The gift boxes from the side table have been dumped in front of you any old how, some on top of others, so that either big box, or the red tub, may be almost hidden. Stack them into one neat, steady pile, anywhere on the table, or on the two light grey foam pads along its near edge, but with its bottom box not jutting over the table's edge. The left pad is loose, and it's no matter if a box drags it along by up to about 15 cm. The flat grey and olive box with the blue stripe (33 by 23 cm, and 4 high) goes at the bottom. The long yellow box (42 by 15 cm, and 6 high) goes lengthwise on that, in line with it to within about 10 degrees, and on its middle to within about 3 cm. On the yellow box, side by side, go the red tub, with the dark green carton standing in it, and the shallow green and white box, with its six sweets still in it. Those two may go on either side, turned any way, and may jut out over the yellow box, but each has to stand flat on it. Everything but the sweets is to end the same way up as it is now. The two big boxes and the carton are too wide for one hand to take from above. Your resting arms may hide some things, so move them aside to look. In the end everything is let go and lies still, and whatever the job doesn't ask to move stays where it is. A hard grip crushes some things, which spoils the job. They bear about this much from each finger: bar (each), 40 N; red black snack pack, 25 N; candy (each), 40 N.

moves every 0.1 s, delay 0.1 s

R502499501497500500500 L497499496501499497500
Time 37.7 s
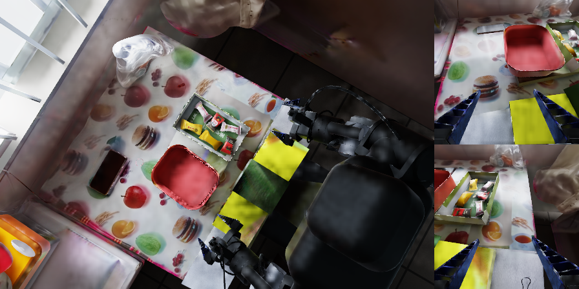C586 R552797297426559531538500592104e661729252 L494795201435556551562501578103e587733127

R505499503495500500500 L494499492502499493500
R507497506492500499500 L488495487504498488500
R509496507488500498500 L485493483505496485500
R510493508486500497500 L484488482504494482500
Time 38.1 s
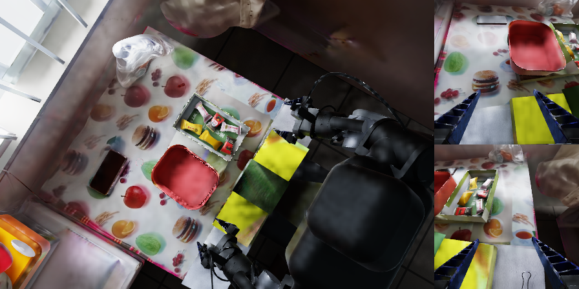C586 R555796298426563524539511591104e664726260 L491795197443563552558487580103e579733122

R511493507483500496500 L486487482503493478500
R509491504482501495500 L487482487502492478500
R508490502482501493500 L490481490501490479500
R504488497482502492500 L496479496499489479500
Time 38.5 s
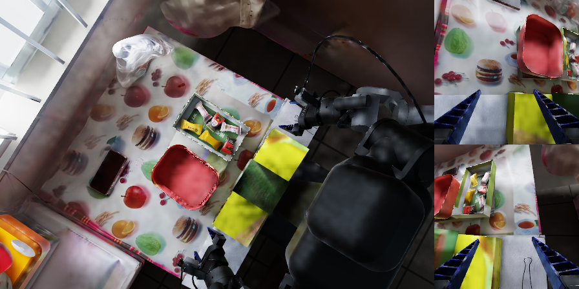C586 R560793298432573504543536583104e665718282 L487788190463579548536464586103e558732113

R502489496483502491500 L500479499497488479500
R498487490483503490481 L504477506497488481500
R496488488484504489481 L508477510496487481500
R492487483485504489469 L512478514494485482500
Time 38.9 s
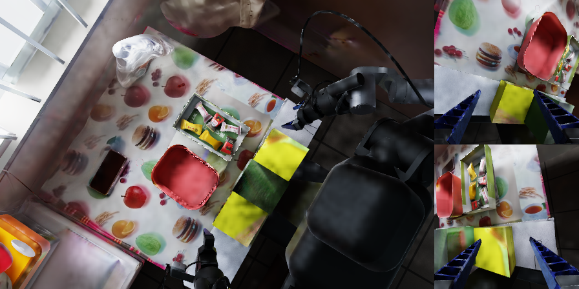C586 R561789294444582486554549569086e660714298 L491780191483591538504462592103e536732114

R491487481486505487478 L515479517493485482500
R489488476487506486468 L520480521493485484500e441480515
R488488473488506486477 L521482522492483485500e443475517
R487488468489507486467 L526486523492483486500
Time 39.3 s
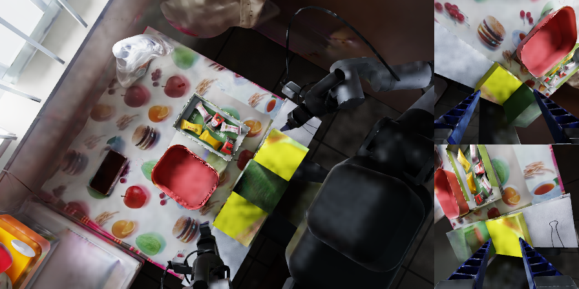C586 R557784284460587473571549551044e646718311 L499772199500597526470476592103e514729123

R486489468490508485478 L526489525491482487500
R487489464491508485473 L530493528491481487500e461492539
R487490463492510485483 L531496528491481489500e466490538
R489492462493509486488 L531502524491481491500
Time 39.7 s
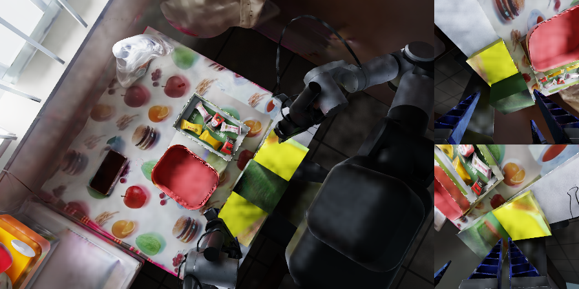C586 R553780269476591465588535532003e627726319 L511769210513598514440497580103e498727138

R491493465495509487500 L533507524491480491500
R493495471497508489500 L529510519492482493500e488502530
R495496476497506492500 L524512515494486495500e490496521
R497498482498505494500 L516511509495490498500
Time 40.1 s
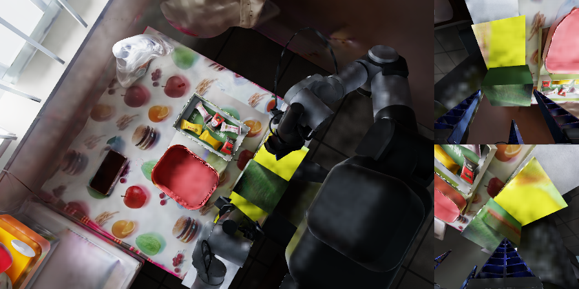C586 R550778257486591462595523519000e612733319 L522772218520598508422511562103e493728150

R498499487499503496500e484496504 L513508506497493498500
R499499494e491492506 L506504503498497499500e495494503
L502502501e495491500
L498500500
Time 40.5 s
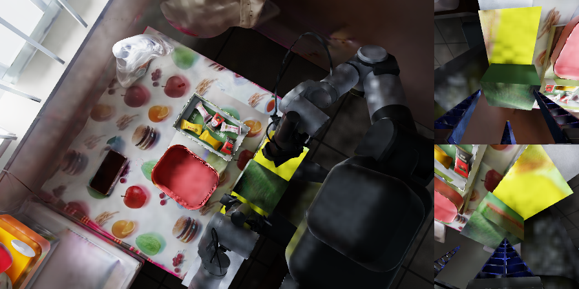C586 R549777253489591461597519515000e606733320 L527775220522597506417515554103e491728154

hold
hold
R499506499 L500506500
R499511497 L502512501
R501520496 L503522499e500496492
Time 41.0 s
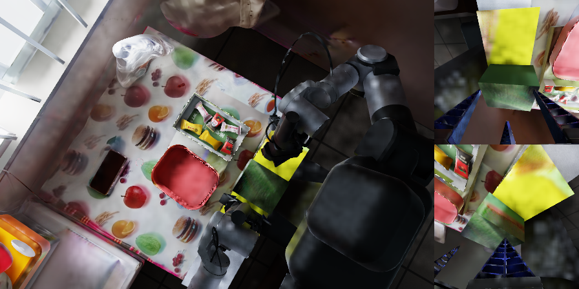C586 R549779253489591461597519515000e606733319 L526777220521598506417515554103e491727153

R501526497 L503528500e500496491
R502526498 L500527498
R502523499 L501524498
R499513495 L504514503
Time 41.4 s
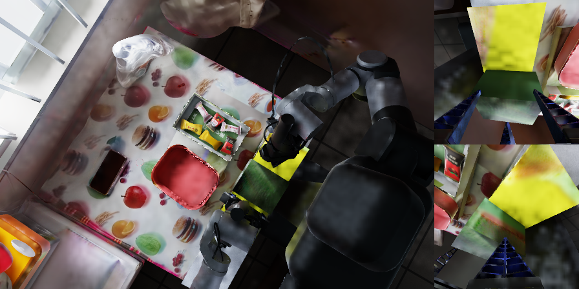C586 R549790252488591461597519515000e609737316 L526788220521598506417514554103e492727152

R496504490 L508505507
R494500489 L507500510e495498512
R494500490 L506500510e494495512
R494499491 L505500509
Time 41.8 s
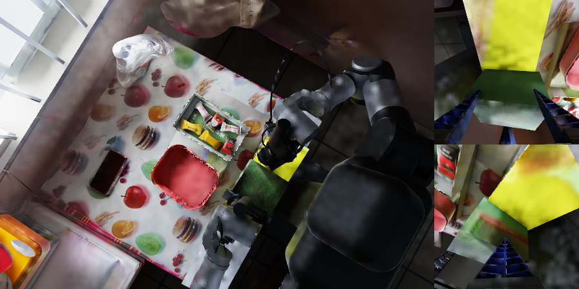C586 R548791249489592461597518515000e607739315 L529790223521598505417515554103e492729154

R494499491 L507499510
R494491492 L506492509
R494484492 L505485509503500499500
R488473493 L499474510504501499500e489482504
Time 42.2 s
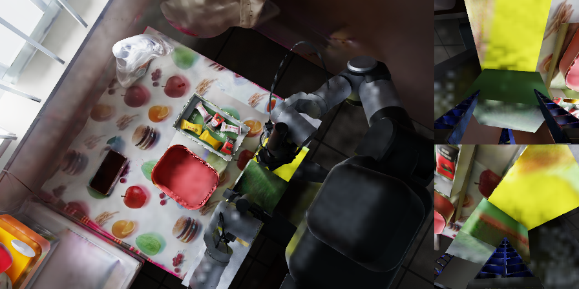C586 R547790249491592463598516515000e603739314 L529789223520598503416516553103e490727157

R483467493498500502500 L493467510504501499500e486475504
R466467496498500503500 L476467514504501499500
R454469497498500503500e454481506 L463470515504502499500
R442477500498501503500e452479503 L452478517504501499500
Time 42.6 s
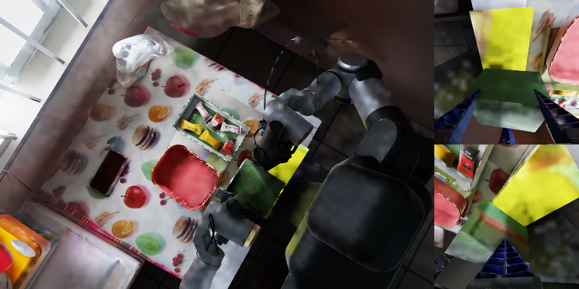C586 R537778250491593463598515514000e591735315 L518777224521598502418516554103e486718157

R439485500498501503500 L449486517503501499500
R438492499497502502500 L449492516503501499500e494483504
R438494499498502502500 L449495516503501499500e494484508
R438495499498502502500 L449497516503501498500
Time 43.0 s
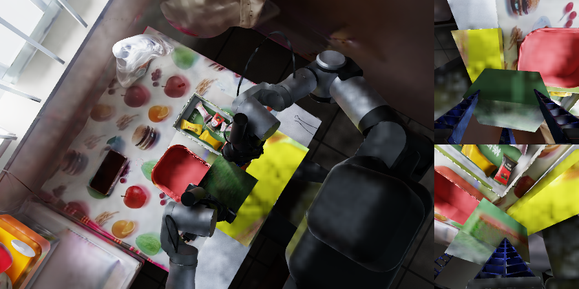C586 R514776253490592463598515512000e573729313 L494774228520598503418515556103e483711158

R438495499498501502500 L449497516503501498500
R442497499498501502500e462481480 L452499516
R444499499498502502500e464480478 L454500516502501498500
R453502498 L463503514
